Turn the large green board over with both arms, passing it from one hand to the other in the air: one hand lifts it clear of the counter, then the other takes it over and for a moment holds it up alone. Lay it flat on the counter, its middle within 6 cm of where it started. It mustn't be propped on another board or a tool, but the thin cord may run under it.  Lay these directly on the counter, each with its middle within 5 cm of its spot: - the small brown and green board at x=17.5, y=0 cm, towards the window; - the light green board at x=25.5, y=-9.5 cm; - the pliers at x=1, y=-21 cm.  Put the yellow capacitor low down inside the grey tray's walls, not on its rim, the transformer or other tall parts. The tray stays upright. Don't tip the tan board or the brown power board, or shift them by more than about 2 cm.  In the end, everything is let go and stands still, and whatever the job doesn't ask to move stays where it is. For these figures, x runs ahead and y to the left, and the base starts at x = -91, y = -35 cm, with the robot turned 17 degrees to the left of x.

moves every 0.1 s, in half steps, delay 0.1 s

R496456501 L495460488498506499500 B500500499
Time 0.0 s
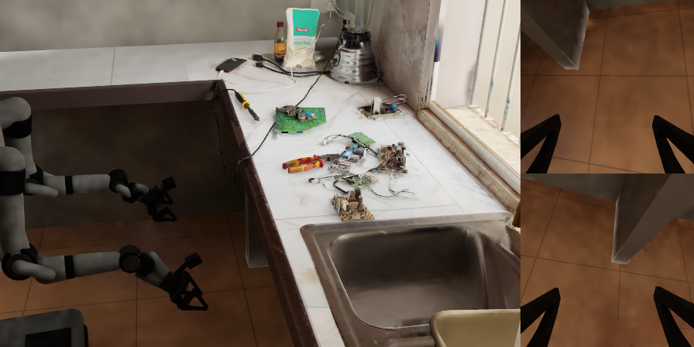C527 R457796629577563508527480406089e340745606 L419799762567567532525520405089e309745721

R491408504504500501500 L488418474496512499500
R496380507506500500500 L490398470497516497500
R496382501506502500500 L484408469496516501500
R492388498 L477416469493514502500
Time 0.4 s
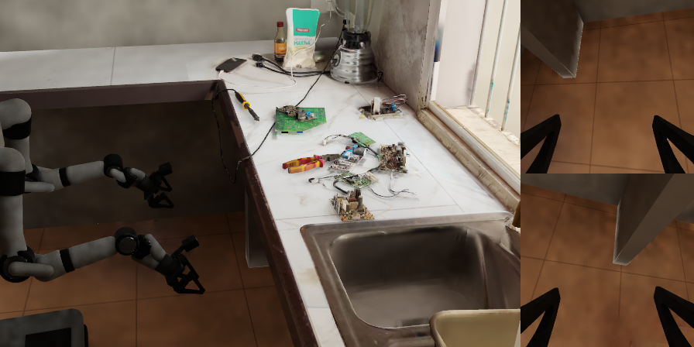C527 R454780630576565510527482405089e339745604 L418781758570566526518518403089e304745725

R493384502504500499500 L481410472494514500500
R495382505506500500500e526490511 L484404475496514499500
R495380505e533486515 L485404473496514499500
R494382509506500500500 L487400472496514499500
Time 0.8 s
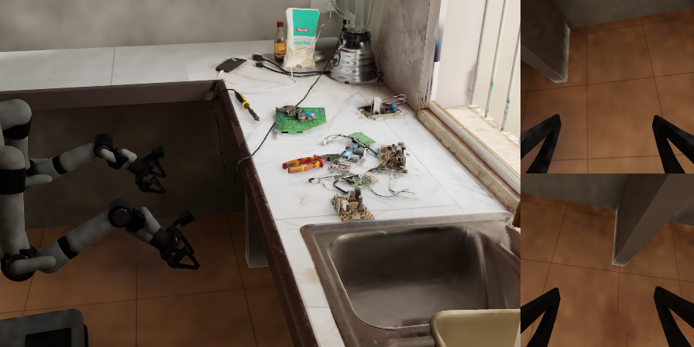C527 R452758630575565510526485405089e342743603 L414763751572568515508514401089e301743730

R494380509506498500500 L488398474496514499500
R495376509506498500500 L489400472496514499500
R495378511508498500500 L488398474497514497500
R495378509510496494500 L487398472495516496500
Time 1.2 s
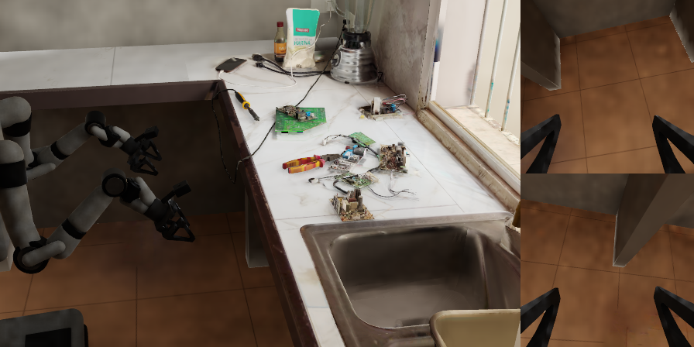C527 R450733632574566514528490404089e351737605 L411740744574568504497510401089e304737735

R497420497502502501500e516442486 L492438483499510498500
R498422493501500496500 L490436483498508499500
R493446504500502506500 L491454487498506501500e483432518
R493424504505496497500 L491430479496510501500e489422524
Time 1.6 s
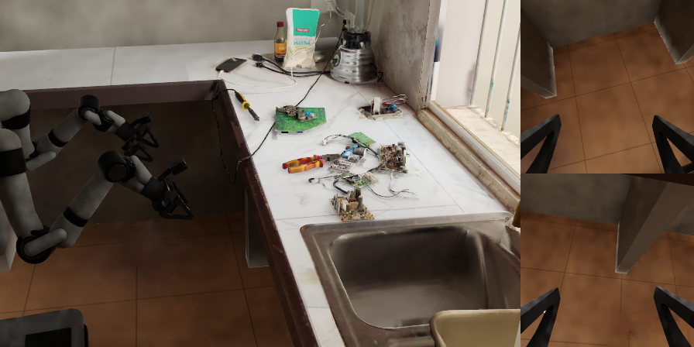C527 R449720631575564515527491404089e354729603 L410730740575566498491508401089e304730738

R493442502504498501500 L492448498
R495460503500504506500 L497472503
R495440503502500501500 L492450490500504500500
R493448504501500502500 L488460491e477428516
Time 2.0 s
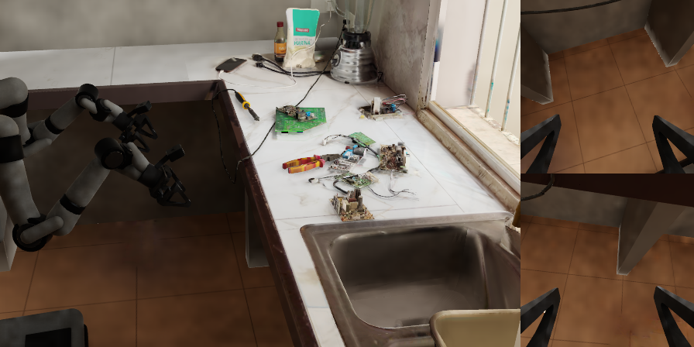C527 R448712632575564516527492404089e353720603 L409721738575566495487506401089e301719741

R496464499500504506500 L496470493e472426519
R494440498502500501500 L491450495500504500500
R492444506501500504500 L488462491497506503500
R496420501503498497500 L491428481498510499500
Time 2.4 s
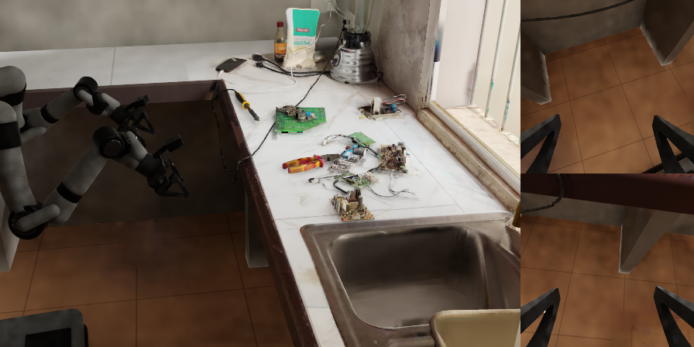C527 R447704632574565517527494404089e352711604 L407715736575566492484505401089e297707743

R496438499502500501500 L491448487500506500500
R496460501500504506500 L496470493e477424516
R494440500502500501500 L491452487498506501500e481416524
R493446504503502505500 L488460491499506504500
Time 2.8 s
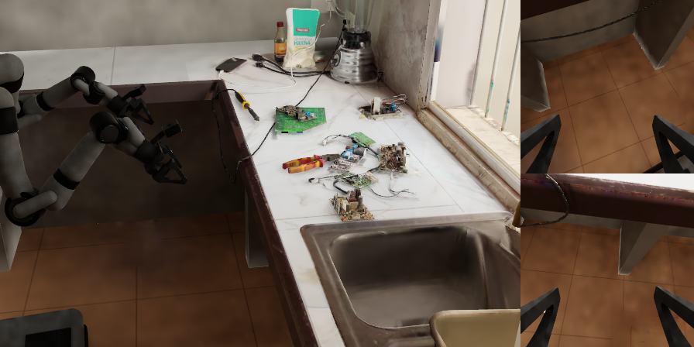C527 R446695633574565517527495404089e351702604 L406706733575565487480504402089e295696745

R496422501503498497500 L491426487500508500500
R494440500502500501500 L492448492
R494460500498504506500 L496472493
R494440498502500501500 L493450488498506499500e484424514
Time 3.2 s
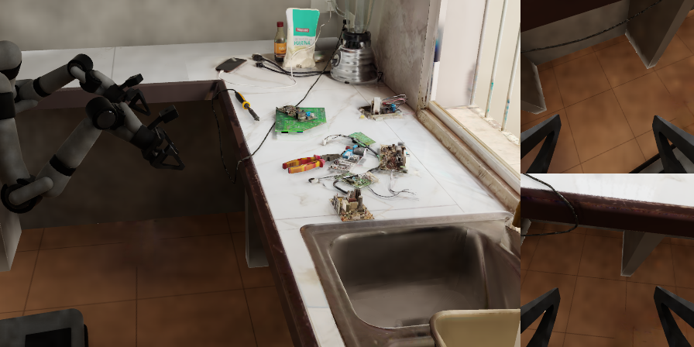C527 R445685633574565517527496404089e350691604 L406696731575565484476504403089e292682748

R492442506503500505500 L489460487498506501500e482422514
R496420499503498497500 L492426485499508498500
R496438501502500501500 L491448494
R496460501500504506500 L495472495
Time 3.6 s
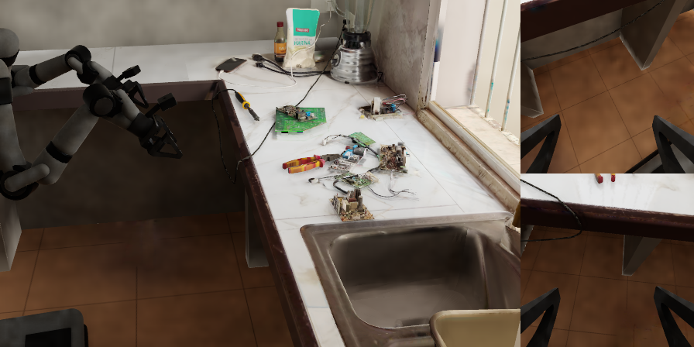C527 R444676634573565520528498404089e349684605 L404688729574564479472501404089e290671750

R496442501502502501500 L491454487499506502500
R493446504501502504500 L490460485499506504500e489422511
R495422503505498497500 L491426479498510499500e491414518
R494438500504500501500 L491448489500506500500
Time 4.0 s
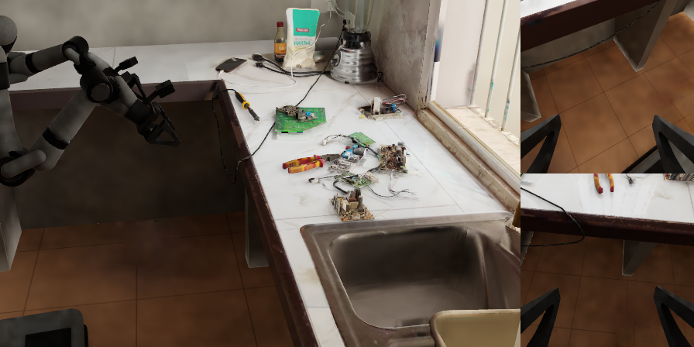C527 R443668634573565520527499404089e348675606 L403681726573564475468500405089e288660751

R496458501498502506500 L496470499
R498482499498504508500 L496492499
R498490501 L494500498
R499494498 L498496499
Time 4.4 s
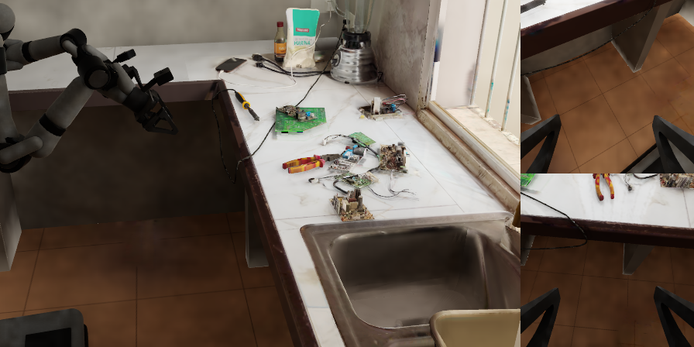C527 R443661634572566519526500404089e347667607 L402676725573564475467500406089e286650752

hold
hold
hold
hold
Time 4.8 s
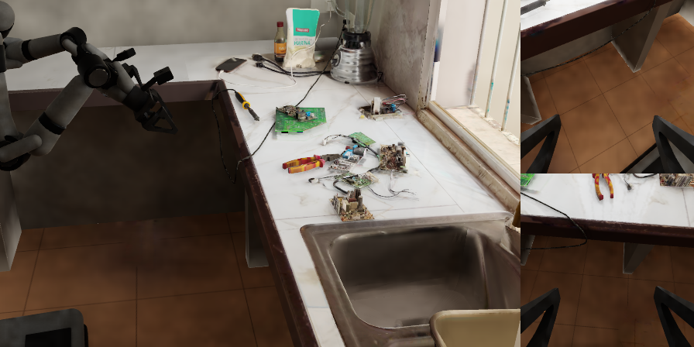C527 R442661634572567519526500404089e347666607 L402675725573564475467500406089e286649752

hold
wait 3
B505501499
B510502498
B514503498
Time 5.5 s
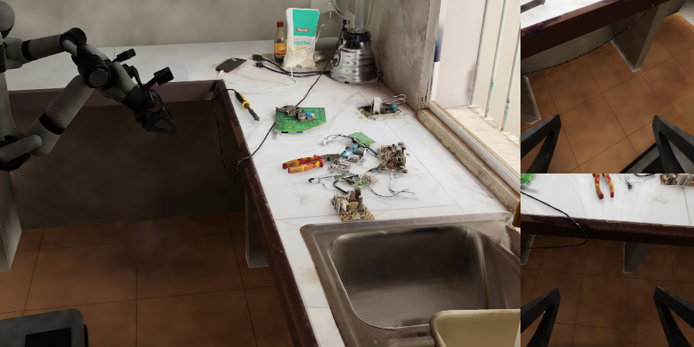C527 R443661634572567520526500404089e347666607 L402676725572564474466500406089e287649752

B517504498
B518504499
B519504498
B519504498
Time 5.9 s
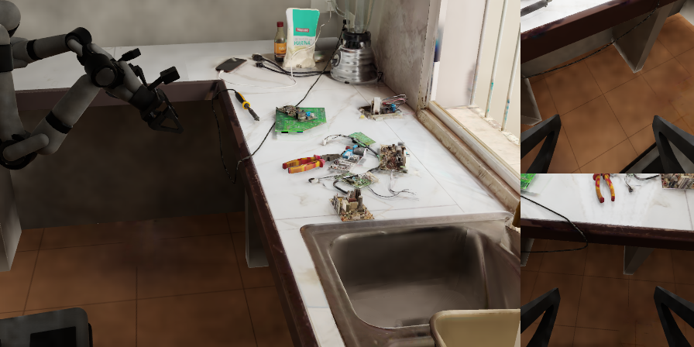C527 R447661636572567519526500403089e351666609 L407676727572564474466500406089e291649754

B519504498
B519504498
B518504498
B518504497
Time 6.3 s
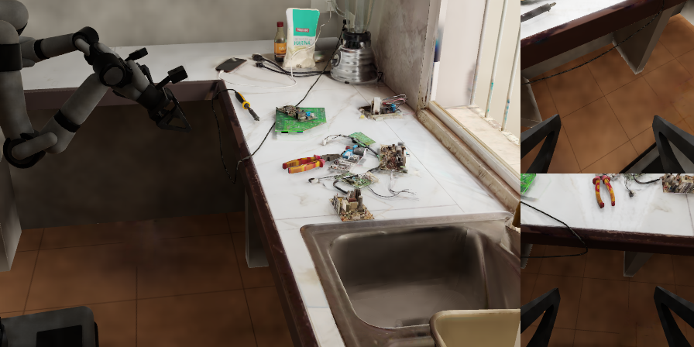C527 R451661637572567519526500403089e355666611 L411676728572564474466500406089e295649756

B518504497
B519504498
B519505498
B519505498
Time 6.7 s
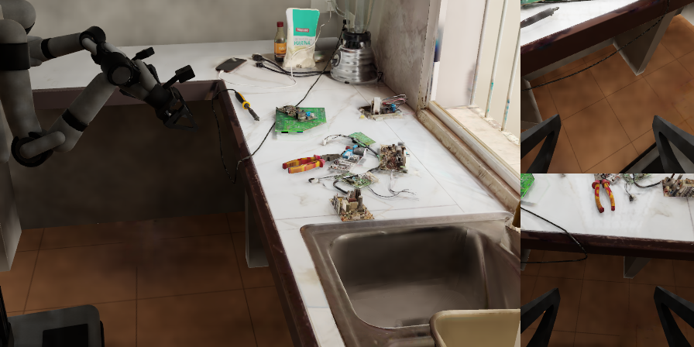C527 R455661639572567519525500403089e360666612 L416676730572564474465500406089e300649758

B519505497
B519504497
B518504497
B518504498
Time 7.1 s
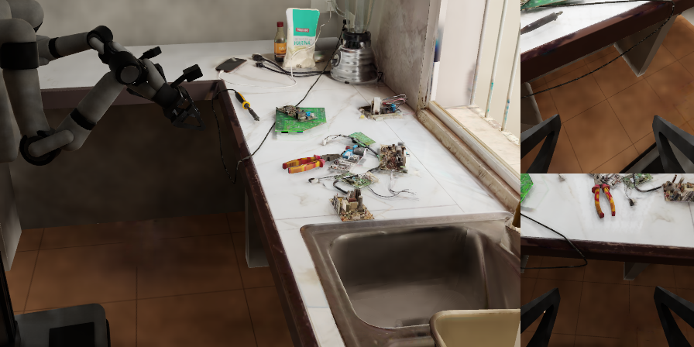C527 R460661640572567518525500403089e364666614 L421676732572564473465500406089e306649760

B518504498
B519504498
B519504498
B519504498
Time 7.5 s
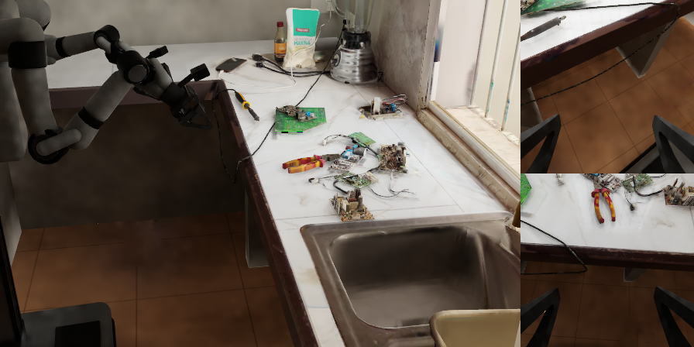C527 R464661641572567518524500403089e368666616 L426676733572564473465500406089e310649762

B519504498
B518505497
B518505497
B518505497
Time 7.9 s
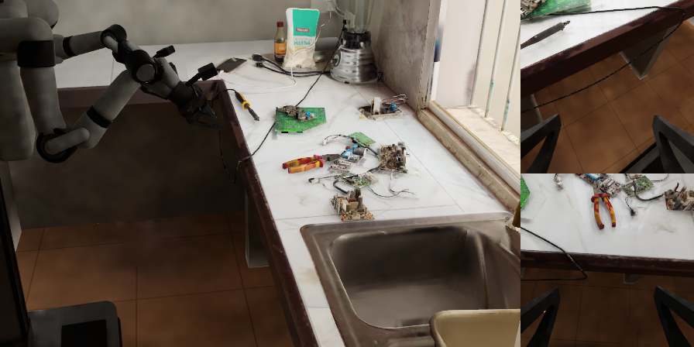C527 R469661643572567518524500403089e373666618 L431676735572564473464500407089e316649764

B519504498
B519504498
B519504498
B519504498
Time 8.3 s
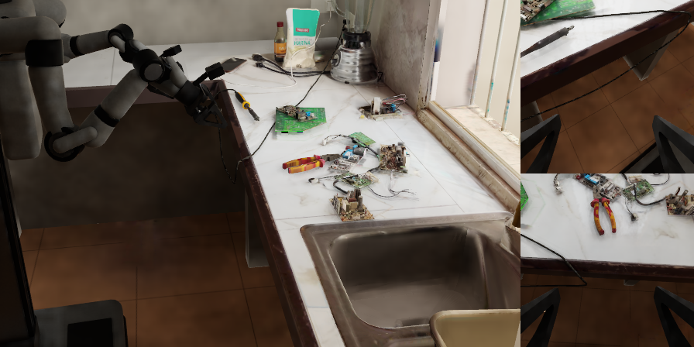C527 R474661644572567517523500403089e377666620 L436676736572564472464500407089e321649766

B518504498
B518504498
B518504497
B518504497
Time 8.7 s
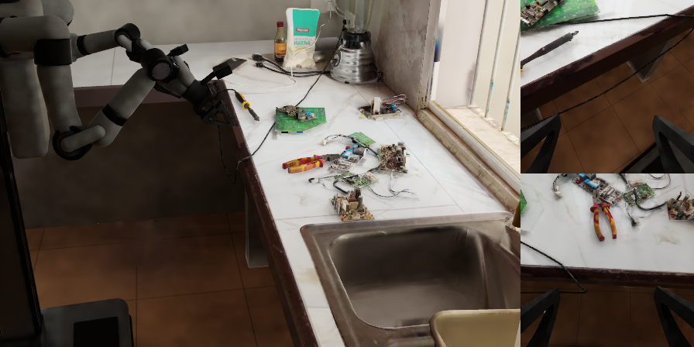C527 R478661646572567517523500403089e382666622 L441676738572564472463500407089e326649768

B519504498
B519505498
B519505498
B519505498
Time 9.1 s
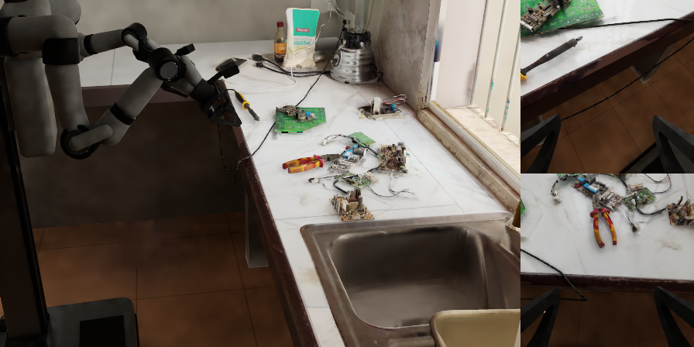C527 R483661647572567517523500403089e386666623 L446676739571564472463500407089e331649770

B518504498
B518504497
B518504497
B519504498
